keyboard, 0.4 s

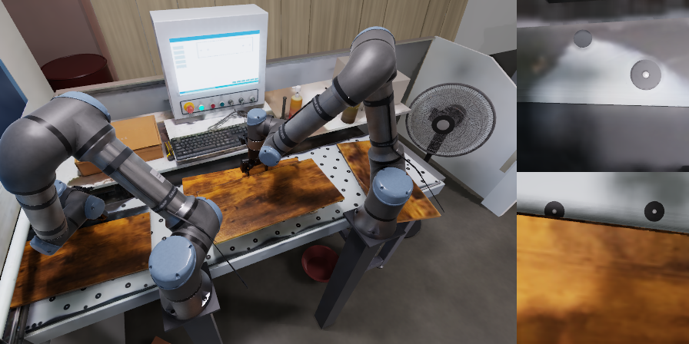R -7 865 878, 0 100 0, 92 -1 38, 88. L -711 971 676, -7 97 23, 94 -1 33, 88. Camera 978, 0 70 72, 100 0 0

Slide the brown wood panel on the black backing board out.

R> d7 r12 s21 L> d15 f1 s70 k6 q2 l2
